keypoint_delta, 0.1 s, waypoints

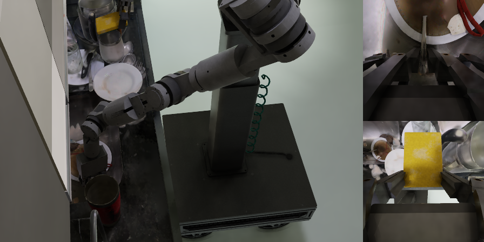R -213 1062 1225, -25 97 -5, -17 1 99, 64. L -308 1400 759, -14 99 3, 86 10 50, 14. Base. Camera 1429, 0 81 59, 100 0 0

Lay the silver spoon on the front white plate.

R501500500498500504500500495 L500501498498500495509502501 B500500500
